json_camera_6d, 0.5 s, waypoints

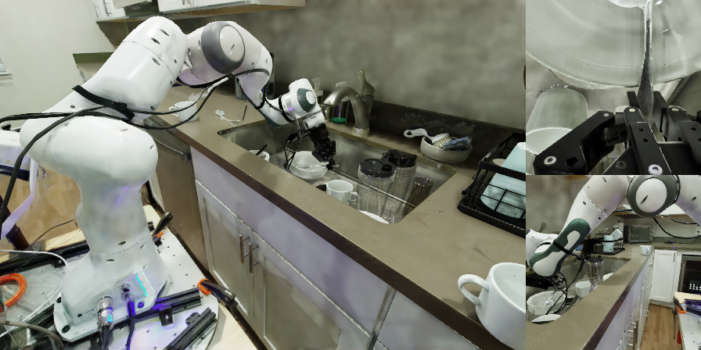R 269 -37 1000, 40 91 13, 70 -40 59, 18. Camera 349, 0 -87 -50
{"arm": {"position": [0.269, -0.037, 1.000], "rotation": [-0.589, 0.147, 0.794, 0.701, -0.396, 0.593], "gripper": 0.018}}

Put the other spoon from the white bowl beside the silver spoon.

{"arm": {"position": [0.261, -0.097, 0.969], "rotation": [-0.595, 0.141, 0.791, 0.702, -0.388, 0.597], "gripper": 0.000}}
